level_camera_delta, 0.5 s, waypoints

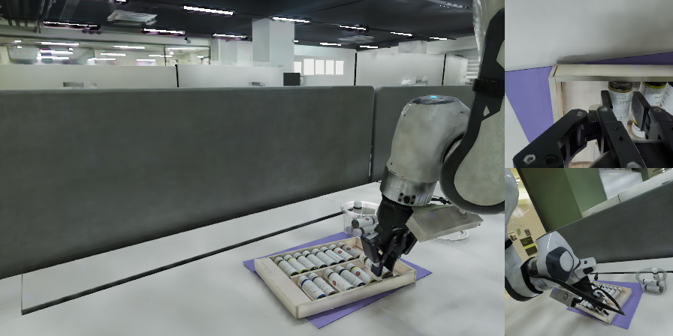R 259 353 607, -8 98 19, -92 0 -39, 22. Camera 393, 0 23 97, 100 2 0

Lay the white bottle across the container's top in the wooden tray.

R501510502486499494479
